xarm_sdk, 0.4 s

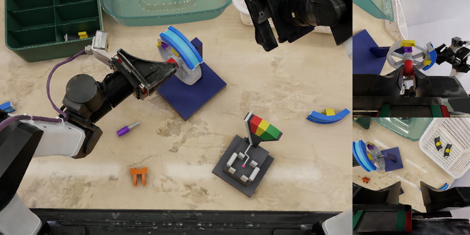R 376 -169 274, 53 27 -81, 52 -85 5, 62. L 352 25 160, 68 -74 1, -12 -10 99, 24. Camera -2 -2 848, 33 1 -94, 1 -100 -1
right.set_servo_cartesian([376.3, -169.0, 273.6, 176.2, -36.1, 33.4])
right.set_gripper_position(611)
left.set_servo_cartesian([351.6, 25.2, 160.2, 89.5, -9.1, 42.6])
left.set_gripper_position(238)

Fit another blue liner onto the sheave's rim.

right.set_servo_cartesian([388.6, -204.6, 274.5, 176.7, -42.3, 29.6])
right.set_gripper_position(612)
left.set_gripper_position(91)
